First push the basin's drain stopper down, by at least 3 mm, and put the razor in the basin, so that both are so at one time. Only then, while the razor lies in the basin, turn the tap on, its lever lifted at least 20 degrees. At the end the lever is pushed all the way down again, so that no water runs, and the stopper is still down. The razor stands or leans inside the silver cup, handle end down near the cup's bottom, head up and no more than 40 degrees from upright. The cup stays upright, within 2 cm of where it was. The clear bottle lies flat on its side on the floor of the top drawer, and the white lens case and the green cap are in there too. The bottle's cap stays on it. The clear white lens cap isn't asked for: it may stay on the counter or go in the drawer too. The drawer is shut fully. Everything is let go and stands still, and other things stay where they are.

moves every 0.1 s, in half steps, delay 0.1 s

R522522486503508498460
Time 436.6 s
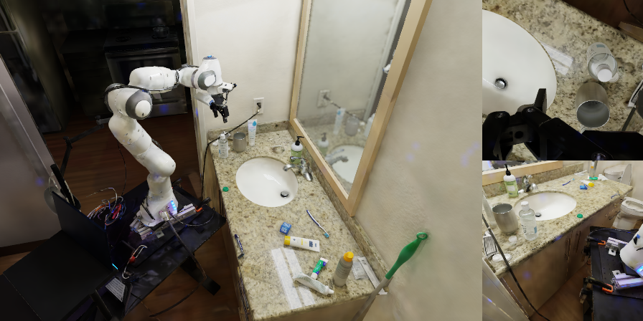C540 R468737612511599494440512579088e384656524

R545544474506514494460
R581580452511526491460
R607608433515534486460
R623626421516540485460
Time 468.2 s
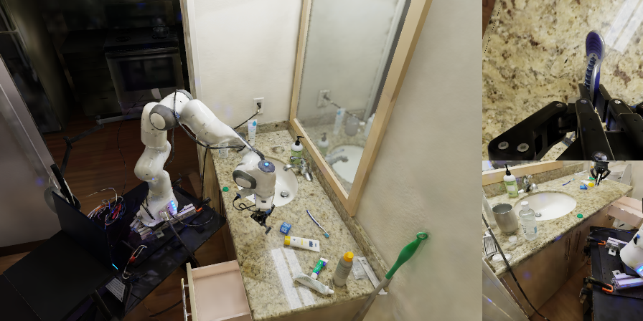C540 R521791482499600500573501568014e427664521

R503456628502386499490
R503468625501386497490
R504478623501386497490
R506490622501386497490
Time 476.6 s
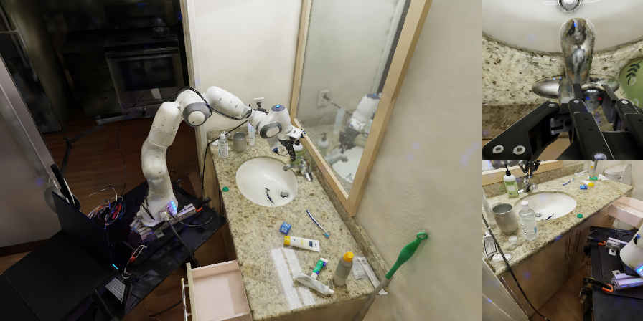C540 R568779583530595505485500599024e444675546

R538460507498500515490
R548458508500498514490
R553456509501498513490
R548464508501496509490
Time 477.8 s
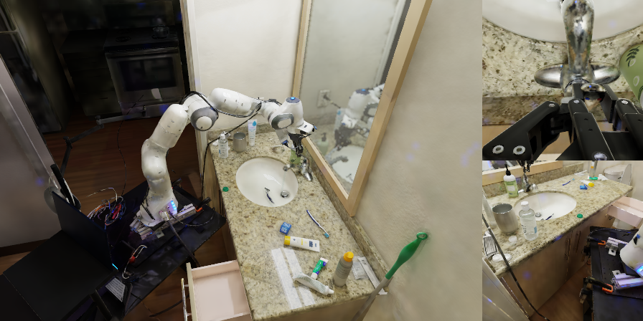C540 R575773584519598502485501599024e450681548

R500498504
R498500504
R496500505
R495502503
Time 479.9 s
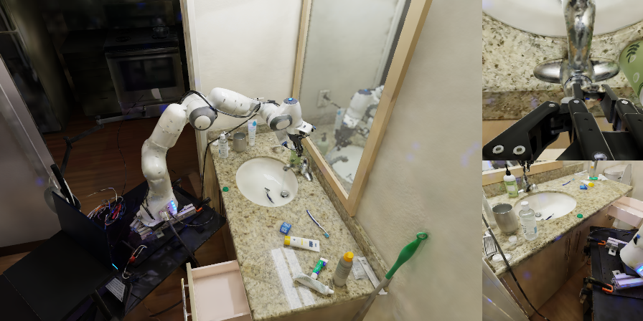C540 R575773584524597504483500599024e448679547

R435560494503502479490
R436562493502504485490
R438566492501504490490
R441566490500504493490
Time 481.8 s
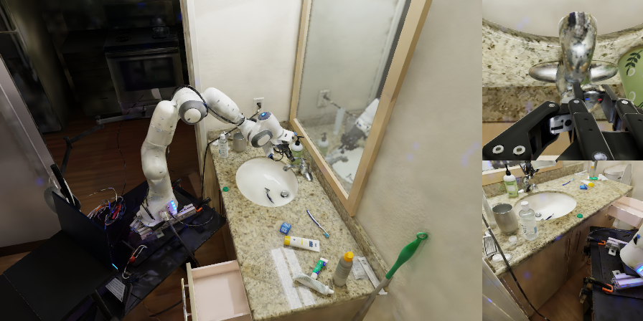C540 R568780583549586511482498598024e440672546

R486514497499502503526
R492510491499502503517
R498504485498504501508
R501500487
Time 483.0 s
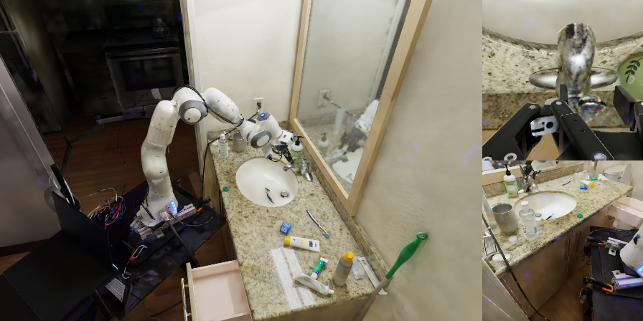C540 R566782583548587510483499598051e439671546

R450408491506512543500
R424386496520520554500
R386398499539530558500
R362418502553540559500
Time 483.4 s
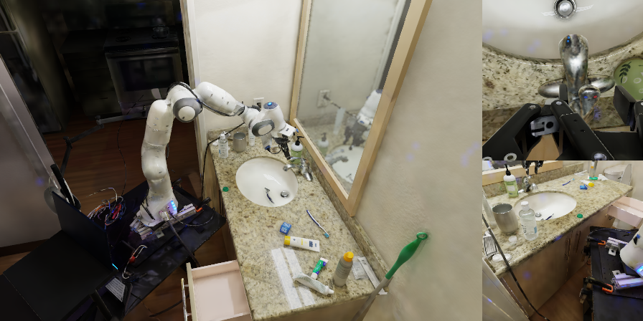C540 R558771581530595509494493600051e433667543

R343458516557544564538
R332488530554546567538
R327514548550548572535
R328526561546552577525
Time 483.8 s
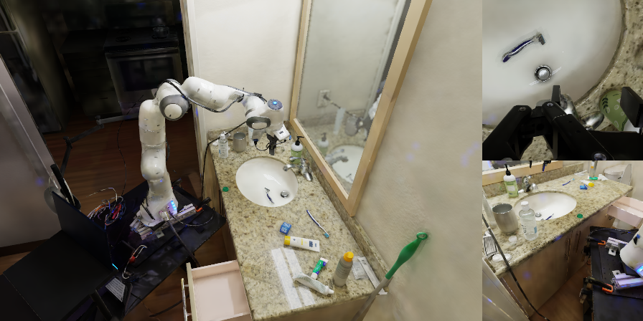C540 R539763581506596528521472594063e424662539

R330530567544552581516
R331528569543552584507
R334524567543552584500
R336520563545554583500
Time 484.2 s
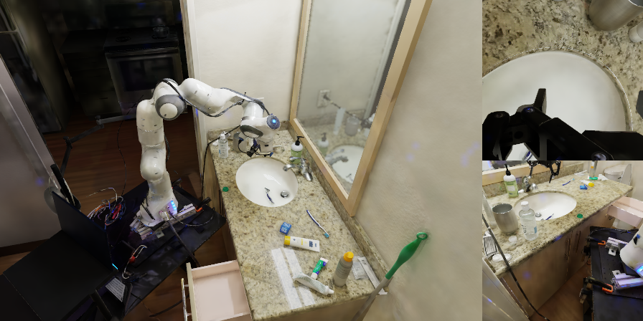C540 R509770590475581553561471574089e421660537

R342516561543554579500
R348514558542554578500
R378516558533544560500
R407520559525534543500
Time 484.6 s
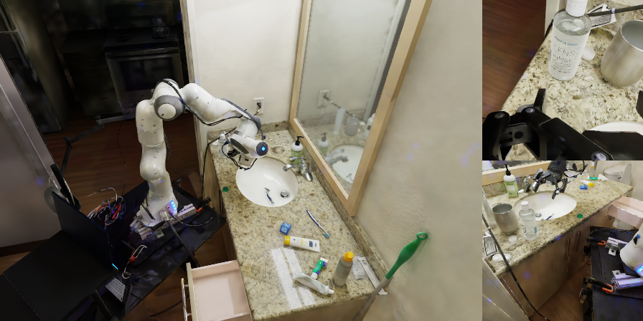C540 R487775598463558573584488553089e420660536

R445518556516522525500
R471518559510512512500
R494510546508506505500
R510504534504506500500
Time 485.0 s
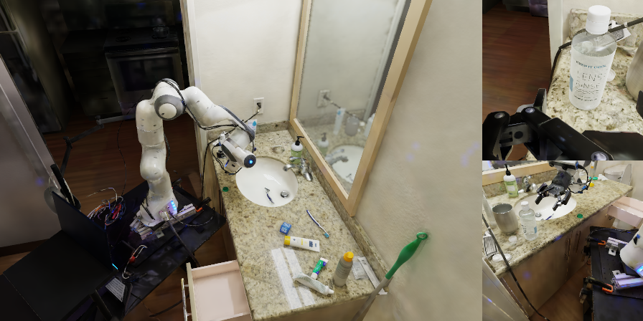C540 R473780605462543582591502541089e420660537

R518502524503506498500
R521498518503506498500
R521498518503506498500
R521498518503506498500
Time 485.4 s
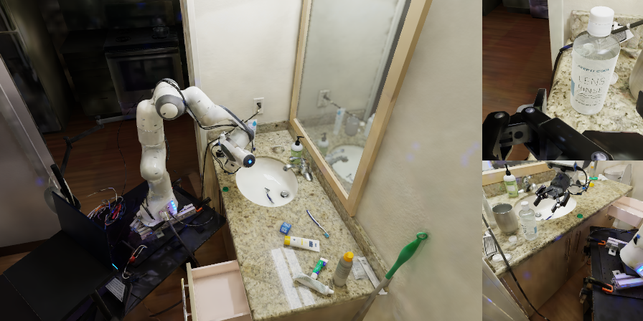C540 R472781607462543582591502541089e421660537

R517500515
R513500509
R510500505
R510500501
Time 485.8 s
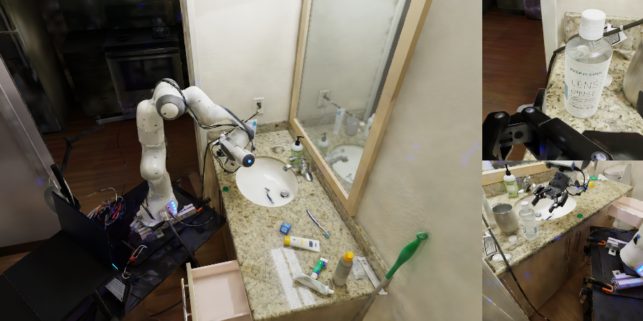C540 R473781609464543583592502539089e421660537

R507500500
R503500498
hold
hold
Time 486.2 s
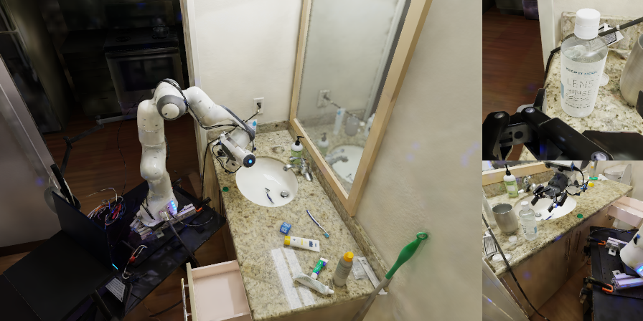C540 R474781609465542583592501538089e422661538

hold
hold
R488510522
R477520543
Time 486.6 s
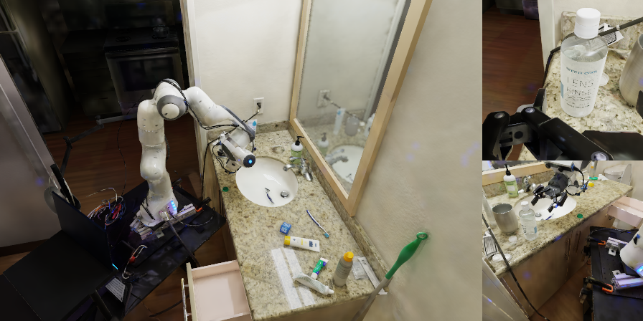C540 R474781609465542583592501539089e422661538

R467534563
R459544573
R459544566
R465538553
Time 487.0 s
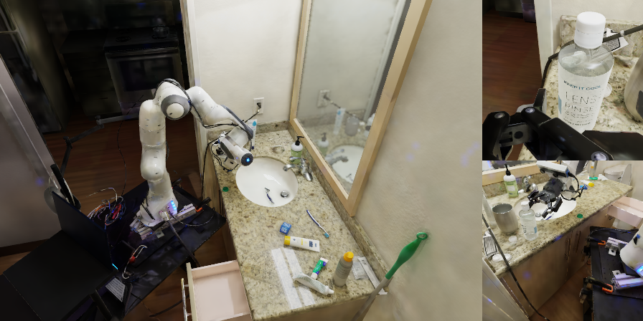C540 R472783616465541584592500539089e424662540

R474530538
R483522525
R487518517
R490514514
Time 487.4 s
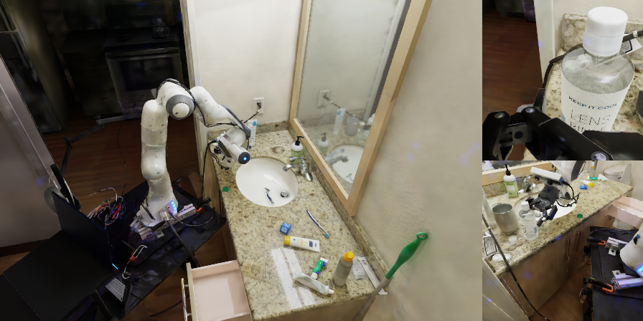C540 R467788624464541584592501539089e426663543

R491510508
R493508504
R495506503
R496506500
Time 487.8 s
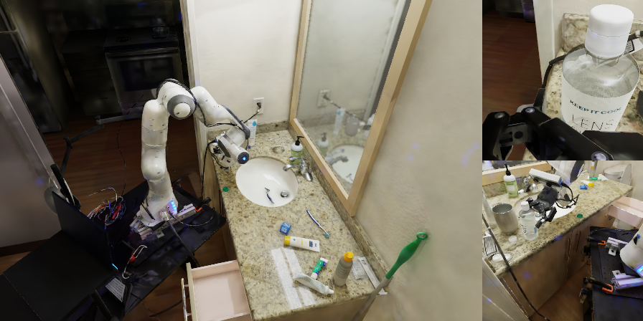C540 R467789626464541584592501539089e427664543

R496506500
R496506500
R496504500
R494504499
R496502498
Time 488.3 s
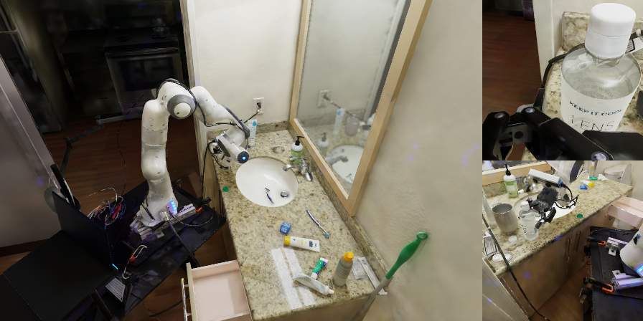C540 R467789626464542583592501539089e427664544

R498500494
R500498496
R501498497
hold
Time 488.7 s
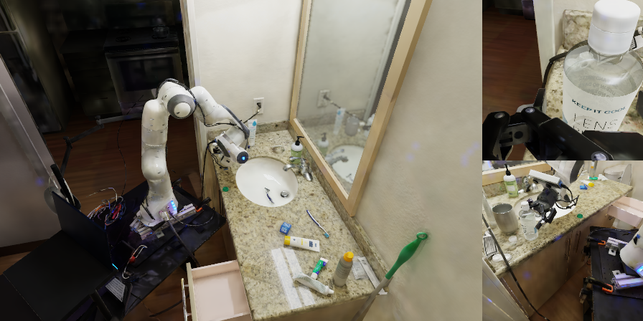C540 R466790626464542583592501539089e427664544

R498496501
R498496501
R498496501
R499496498
R499496498
R499496498
R499496498
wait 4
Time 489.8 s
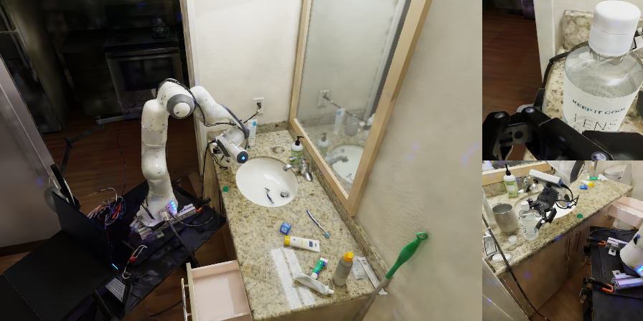C540 R466790626465542583592501539089e426663544

hold
hold
R500500500500500500460
R500500500500500500460
R500500500500500500460
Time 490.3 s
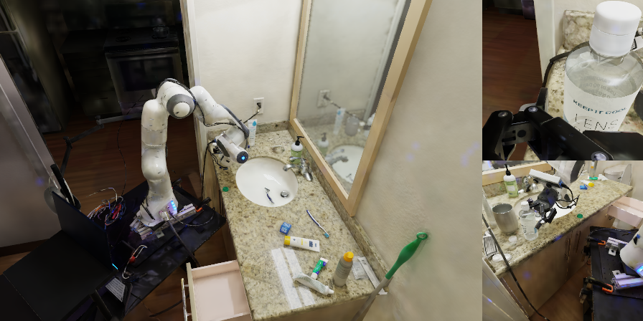C540 R466790626465542583592501539085e426663544

R500500500500500500460
R500500500500500500460
R500500500500500500460
R500500500500500500460
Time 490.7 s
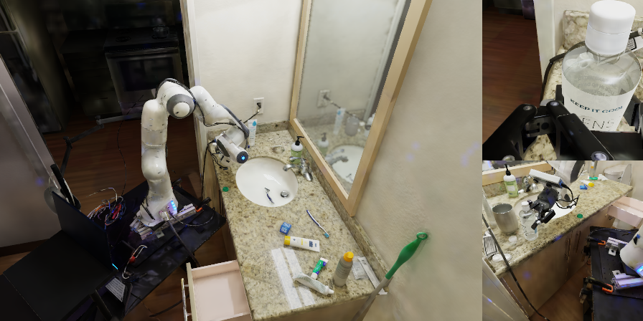C540 R466789626465542583592501539057e426663544

R500500500500500500460
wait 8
R504472491499498498490
R504446481498498497490
R509440428479490482490
R510442380462484470490
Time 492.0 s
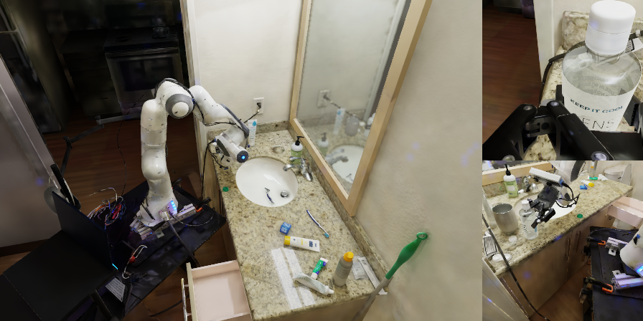C540 R467788624465544583592499540057e423662543

R514454338445480457490
R516466315436478448490
R513476307434478444490
R512482306434478444490
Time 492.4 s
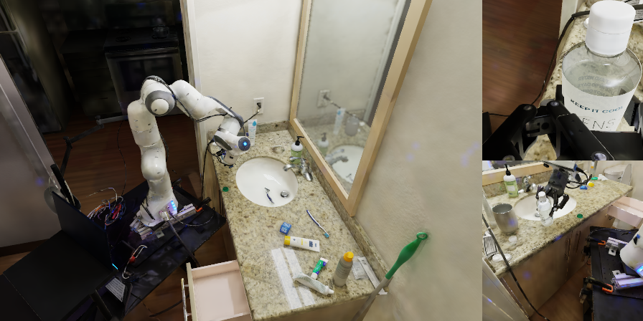C540 R469784605466566567586492551057e409657538

R516486303440478446490
R520488303446476449490
R526488304454474453490
R531490306462472458490
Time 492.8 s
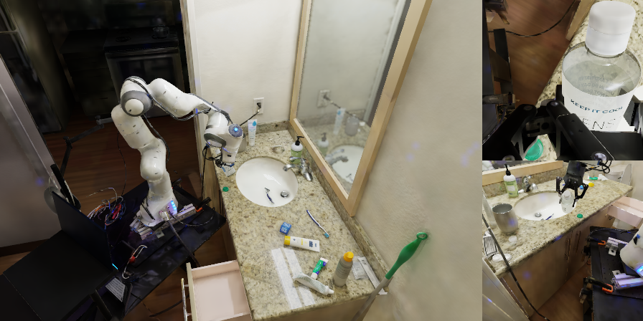C540 R472783572482592535573489567057e387655534

R537490307472468463490
R542490308478466469490
R547490308487462475490
R552490309491462482490
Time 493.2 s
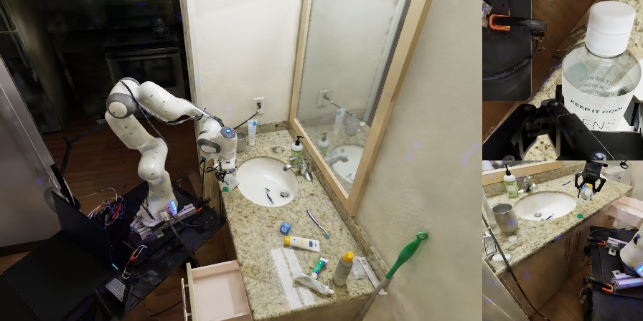C540 R475783547493597521562488577057e378656533

R557492308496460486490
R565492306495460489490
R565496303495458489490
R562500298494458490490
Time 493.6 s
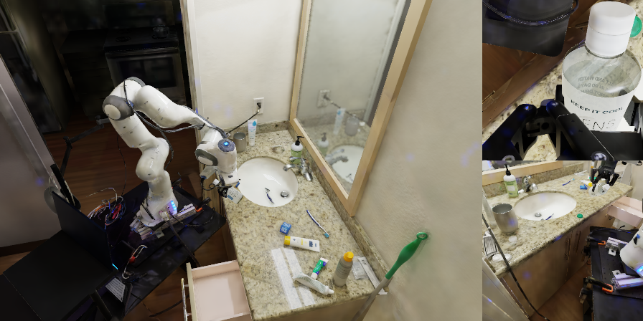C540 R479782520498598519546484587057e380656530

R553504294491458489490
R544504293490460488490
R533506290487460482490
R523506289486462481490
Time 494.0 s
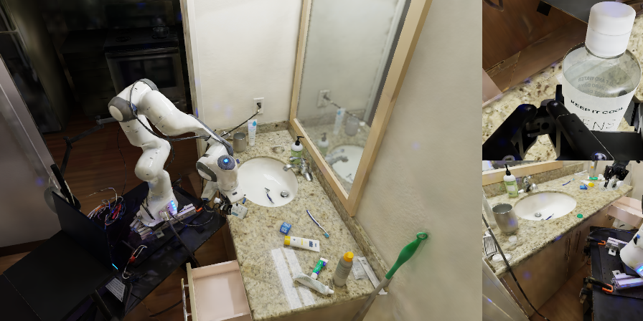C540 R484782490503598519526481595057e391656525

R512506289484464475490
R504504292485464472490
R494504291483464468490
R484506290481466467490
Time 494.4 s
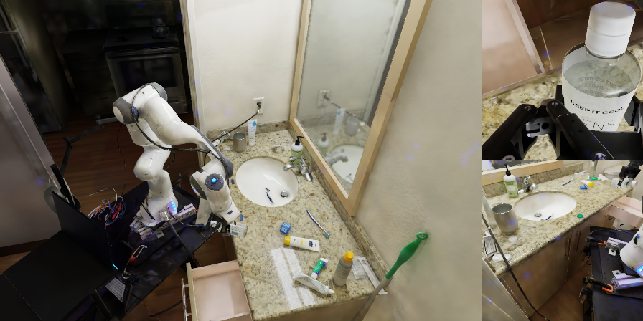C540 R483783462514598515507483598057e399656520

R479506286480466465490
R474508285478466464490
R477524295478468469490
R481542309481470474490
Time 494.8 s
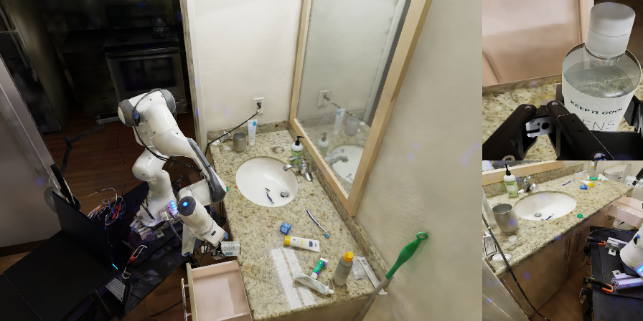C540 R478784438530594513492489599057e405658515

R496586344485476484490
R511626370487480491490
R522666403492484498490
R528692428495488503490
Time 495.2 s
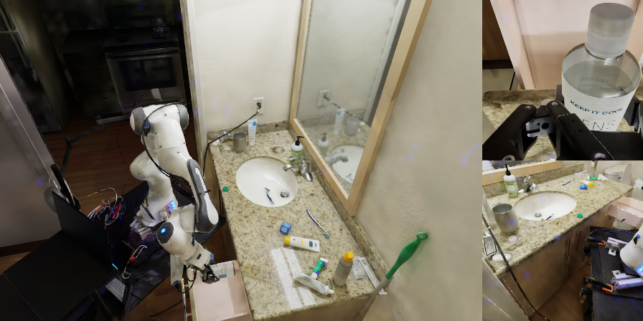C540 R472794415543590509482498598057e421666502

R527696445498490504490
R522690453496492505490
R517658456495494503490
R515630460494494502490
